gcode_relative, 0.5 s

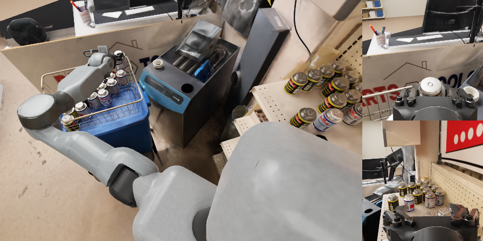R 295 -568 282, 84 48 -27, 49 -87 -1, 89. L 535 791 -37, 72 48 -50, 55 -83 0, 45. Camera -26 53 700, 42 24 -87, 50 -87 0

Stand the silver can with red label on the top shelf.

T2 G91 G1 X1.0 Y-1.1 Z2.4 A-0.1 B0.1 C0.1 S30.1
